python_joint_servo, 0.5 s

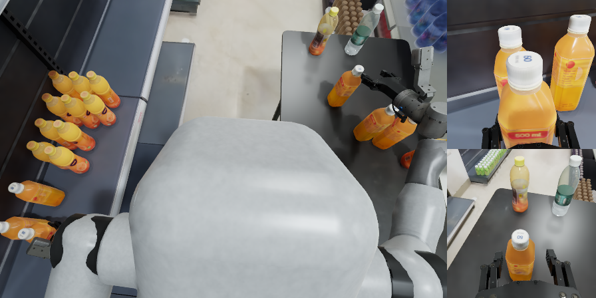R joints 12 37 11 -85 18 37 36, 585 -407 246, 87 25 -42, 29 -96 1, 60. L joints 65 11 -18 -97 -50 -43 34, -7 610 50, 30 92 -24, 95 -30 4, 61. Camera 17 26 894, 37 4 -93, 11 -99 0
right.servo_j([0.209, 0.638, 0.199, -1.486, 0.310, 0.641, 0.621])
right.gripper.move(0.060)
left.servo_j([1.138, 0.184, -0.306, -1.699, -0.876, -0.743, 0.600])
left.gripper.move(0.061)

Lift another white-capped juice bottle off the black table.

right.servo_j([0.400, 0.556, 0.046, -1.215, 0.244, 0.505, 0.592])
right.gripper.move(0.057)
left.servo_j([1.176, 0.132, -0.274, -1.740, -0.819, -0.772, 0.619])
left.gripper.move(0.072)
